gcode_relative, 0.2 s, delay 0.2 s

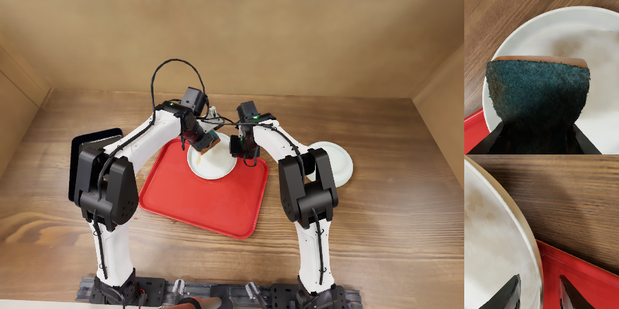R 441 -38 37, 12 31 -94, 7 -95 -30, 27. L 457 75 94, 29 -18 -94, -70 -71 -8, 39. Camera 20 -43 797, 49 3 -87, 4 -100 -1

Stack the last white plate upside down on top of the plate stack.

T1 G91 G1 X0.9 Y-2.1 Z-1.0 A0.0 B0.0 C0.0 S0.0
T2 G91 G1 X0.7 Y-0.2 Z-12.3 A0.0 B-0.1 C0.0 S37.0
